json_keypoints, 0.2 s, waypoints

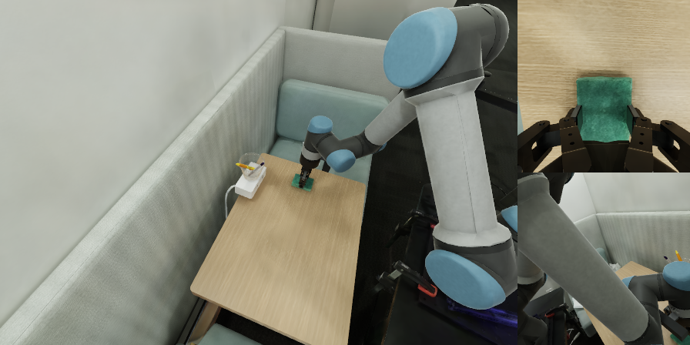R 513 -175 26, 1 0 -100, -19 98 0, 47. Camera 362 502 817, 31 -58 -75, -85 -53 6
{"arm": {"points": [512.0, -175.6, 145.6, 519.4, -208.5, 25.6, 506.7, -142.4, 25.6]}}

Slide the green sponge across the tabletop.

{"arm": {"points": [514.0, -191.2, 140.9, 516.5, -203.9, 20.8, 511.4, -177.5, 21.0]}}
